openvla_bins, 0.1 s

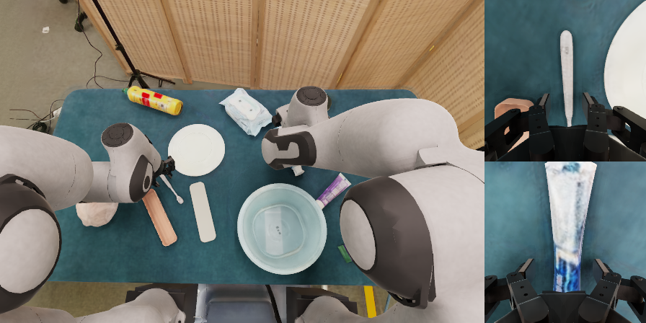R 165 -28 909, 1 38 92, 91 -38 15, 70. L -269 59 882, 2 36 93, 78 -58 21, 40. Camera 871, -1 -37 -93

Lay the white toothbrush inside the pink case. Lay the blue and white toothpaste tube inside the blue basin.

128 128 128 128 128 128 212 128 127 128 128 128 128 120
